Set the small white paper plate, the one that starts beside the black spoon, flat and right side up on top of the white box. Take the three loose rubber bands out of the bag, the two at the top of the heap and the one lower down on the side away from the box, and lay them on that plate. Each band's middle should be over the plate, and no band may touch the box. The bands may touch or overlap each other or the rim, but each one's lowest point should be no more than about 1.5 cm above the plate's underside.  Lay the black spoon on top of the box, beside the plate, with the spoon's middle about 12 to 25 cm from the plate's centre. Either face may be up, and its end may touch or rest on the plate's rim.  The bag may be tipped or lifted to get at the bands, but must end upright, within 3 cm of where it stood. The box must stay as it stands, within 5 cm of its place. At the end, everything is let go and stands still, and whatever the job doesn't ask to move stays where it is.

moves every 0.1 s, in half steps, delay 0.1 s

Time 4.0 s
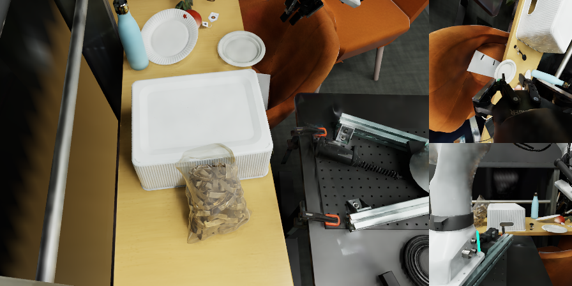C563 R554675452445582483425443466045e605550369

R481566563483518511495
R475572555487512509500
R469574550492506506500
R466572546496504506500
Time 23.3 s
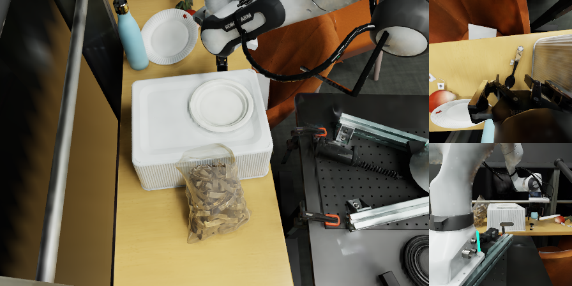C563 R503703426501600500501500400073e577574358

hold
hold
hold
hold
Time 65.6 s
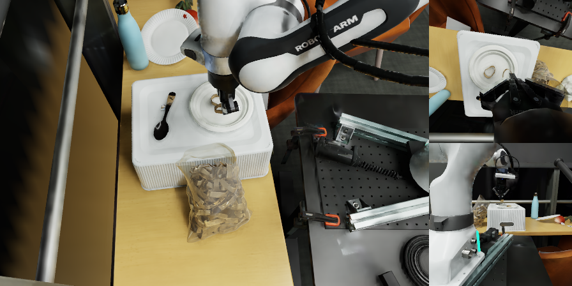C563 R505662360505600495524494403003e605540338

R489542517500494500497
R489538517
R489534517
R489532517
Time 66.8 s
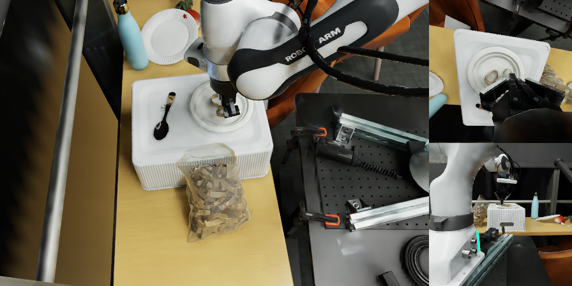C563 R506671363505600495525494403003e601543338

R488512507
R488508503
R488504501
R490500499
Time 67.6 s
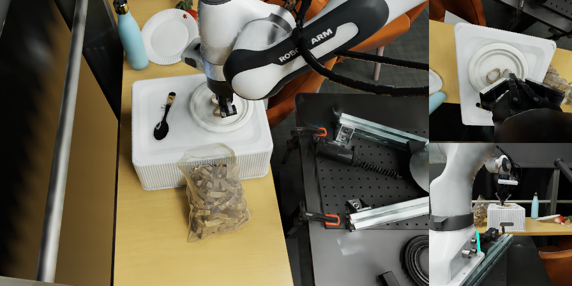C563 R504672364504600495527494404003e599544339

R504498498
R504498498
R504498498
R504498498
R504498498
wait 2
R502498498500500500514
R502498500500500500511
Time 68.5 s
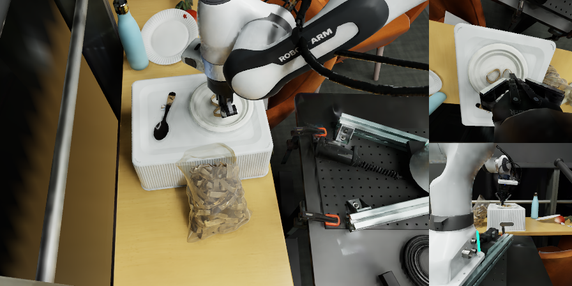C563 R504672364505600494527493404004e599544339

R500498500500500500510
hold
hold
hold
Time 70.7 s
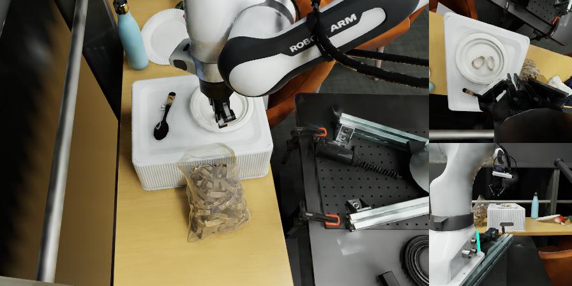C563 R501659348507599488535486407019e603541337

R475502411492488498506
R471508410492488496506
R467512410492488496506
R471516438494492498500
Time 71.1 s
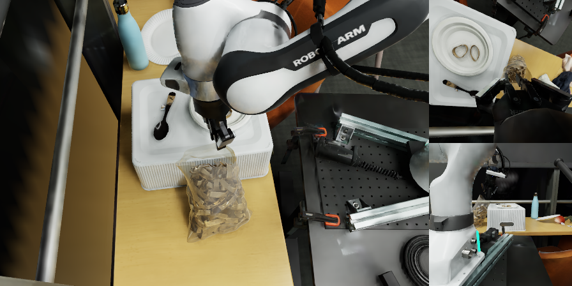C563 R499657334509598484540481410029e602542335

R469518438494492498507
R471520436494492498507
R470518432494492498506
R471518438494492498500
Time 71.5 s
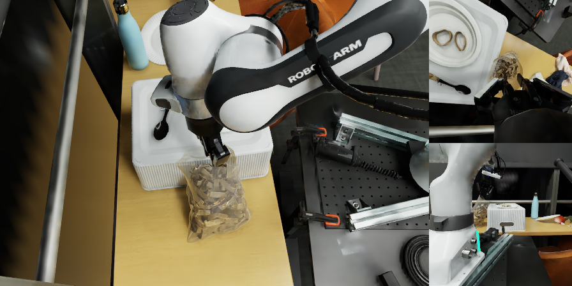C563 R497657323511597480544478413036e600543333

R477528451496494498500
R480536465
R483540473498496498500
R485540477
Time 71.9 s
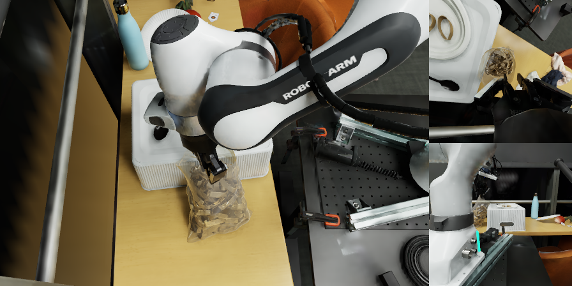C563 R495658315512597478547475415036e597545332

R485536481
R483532483
R483530483
R481530483500498502500
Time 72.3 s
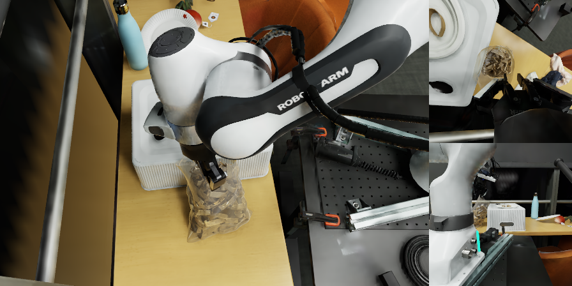C563 R496661313514596478547474416036e595547331

R481532483
R481528489
R480526493
R480522495
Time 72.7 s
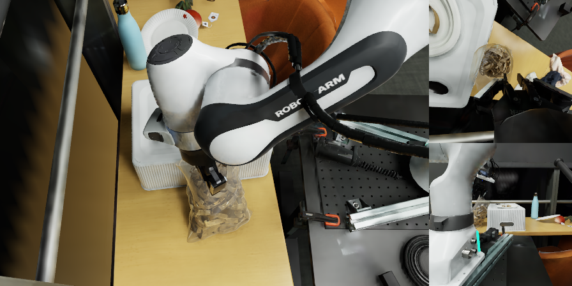C563 R496663311515596477548473416036e594547331

R480520497
R482518497
R482520497
R486518497
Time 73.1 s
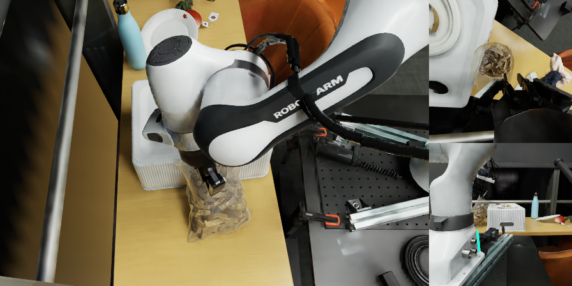C563 R495663311514596478548473416036e594548331

R490514497
R494506500
hold
R500496504
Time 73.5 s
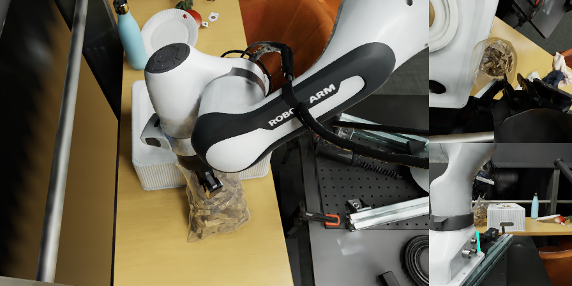C563 R493666310514597478548474416036e592549330

R502496504
R504498502
R504498502
R504498500
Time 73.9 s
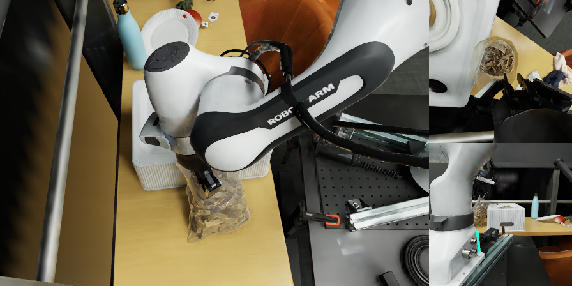C563 R493666311513597478548474416036e592549330

R504498500
R504498500
R504498500
R504498500
R504498500
R504498500
R504498500
R504498500
R504498500
R504498500
R508496498496514496506
R512494499492526494506
R514496499493538490509
R518496501493544488500
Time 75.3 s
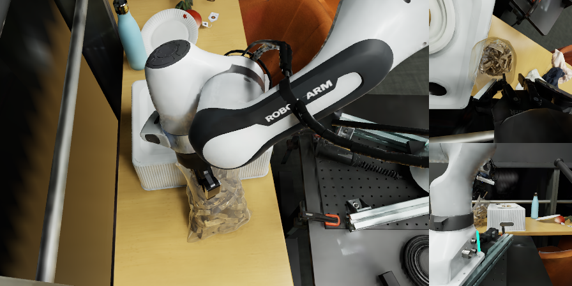C563 R493665310513596474543471414042e592549330

R518500499493544488507
R520502497493544488500
R521526489495532490500
R519542483498522494500
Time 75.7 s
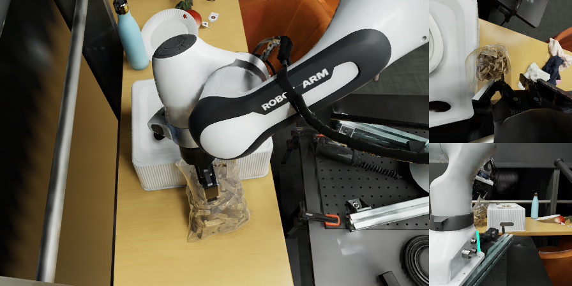C563 R494666309513594468526466409049e593548331

R515552483500512498500
R509554480502510500500
R503550478502508500500
R499546480502506500500
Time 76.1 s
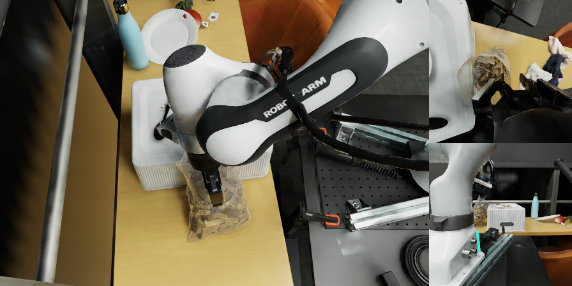C563 R498671307513593466519464409049e593549331

R495540482
R493536486
R493534486502506500500
R493532488
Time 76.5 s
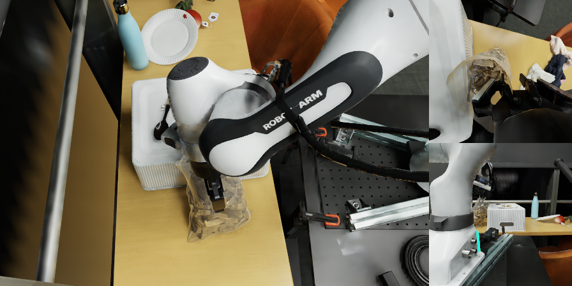C563 R499675306513593466518464408049e592550330

R493532486
R493528488
R493524490
R490518491
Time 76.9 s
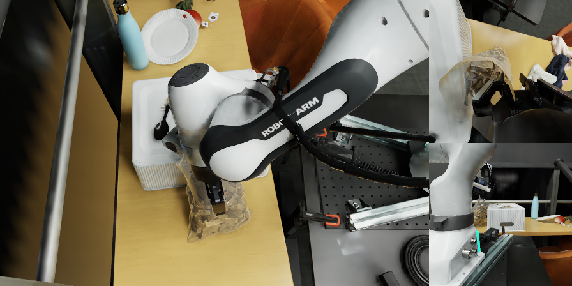C563 R499678305513593467518464408049e591551330

R490516491
R490514491
R490514491
R492512494
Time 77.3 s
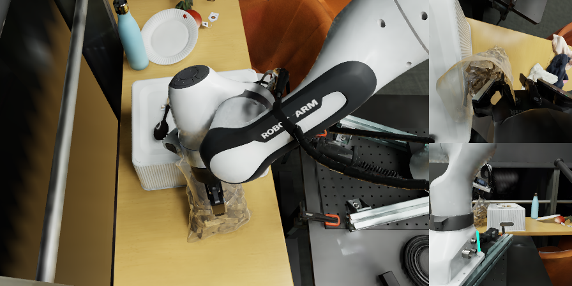C563 R499679305513593467518465408049e590551329

R494508498
R496504502
R496500504
R498498504
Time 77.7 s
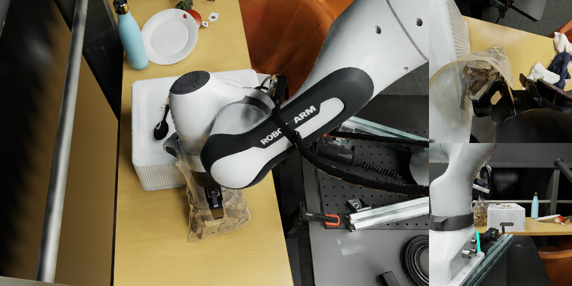C563 R499681303512594467516465408049e590552329

R498498502
hold
R498504498
R500510498
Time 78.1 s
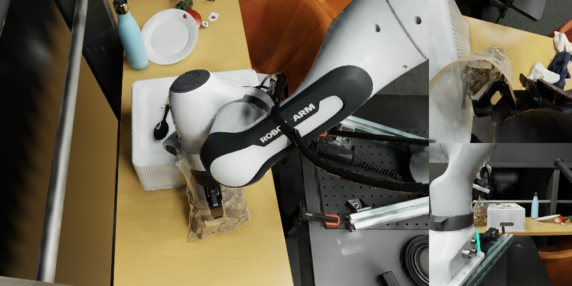C563 R498680304512593466516465408049e589552330

R500518498
R500522498
R500524496
R500520496
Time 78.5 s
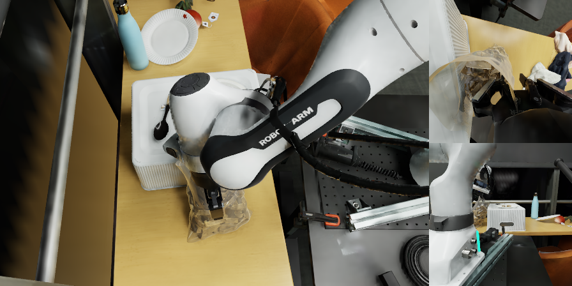C563 R499682303512593467516465408049e589552329

R498514498
R498508500
R498504500
hold
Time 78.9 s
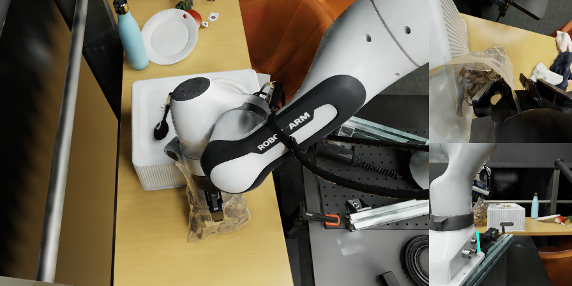C563 R499684303512593467516465408049e588553329

hold
R488500495496514502500
R480500493494530504500
R478502493494544500500
R484502495496550496500
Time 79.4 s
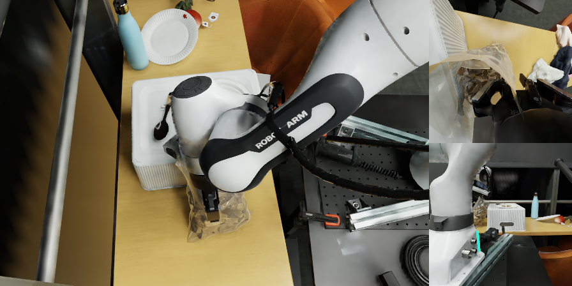C563 R496684302508593465508464407049e588553329

R490504499498552492507
R492502500501552490507
R492502502501552490509
R492504502503552488500
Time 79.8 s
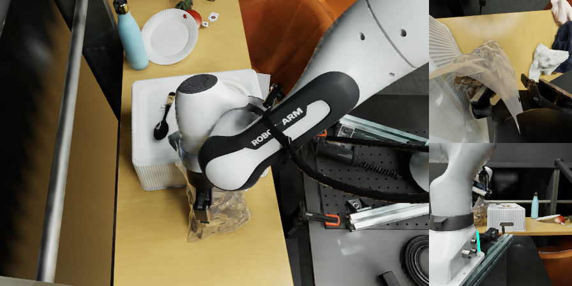C563 R492684302502593462483463409056e587554329

R494504504503554488505
R494506504503554488500
R498506508505554488500
R501506512507552486500
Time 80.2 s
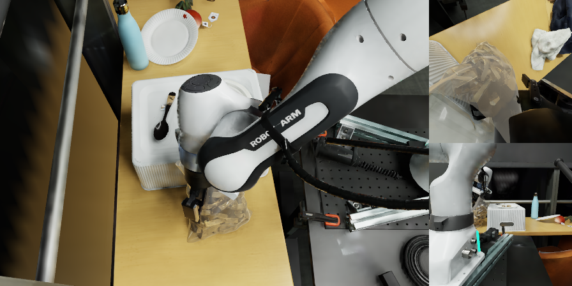C563 R490684302497593462457465417061e587554328

R505506514509552486500
R505504514509552486500
R507504514511554489506
R507504516511554489506
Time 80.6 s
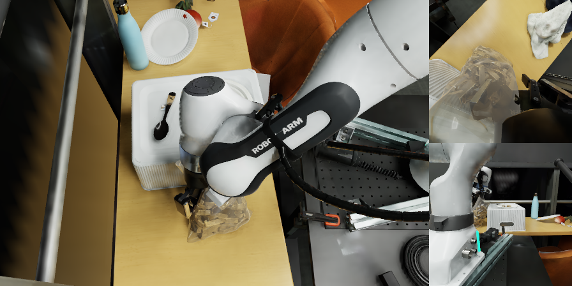C563 R488685304494594467434471430062e588554326

R509502517511550489506
R511502517509546488500
R512500509506518494500
R512500501504492500500
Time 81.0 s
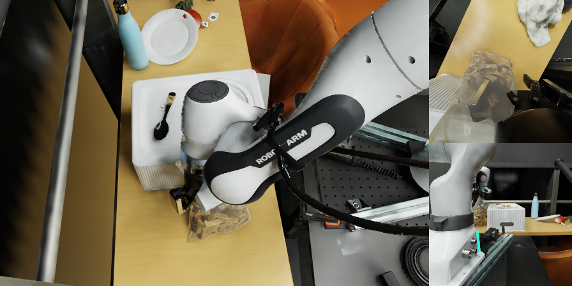C563 R487686305491595471418476448068e588554323

R512500497502480502500
R512500499502480502500
R512500499502486500500
R510500501502490500500
